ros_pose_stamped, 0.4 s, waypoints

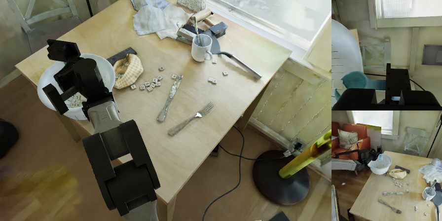R 576 214 265, 75 65 -12, 12 5 99, 7. Camera 6 -5 819, 53 -6 -85, -12 -99 0
pose: {position: {x: 0.5763, y: 0.2138, z: 0.2651}, orientation: {x: 0.324, y: 0.675, z: 0.608, w: 0.264}}
gripper: {position: 0.0074}

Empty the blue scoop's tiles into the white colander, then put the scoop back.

pose: {position: {x: 0.5554, y: 0.2222, z: 0.2895}, orientation: {x: 0.213, y: 0.688, z: 0.598, w: 0.351}}
gripper: {position: 0.0000}
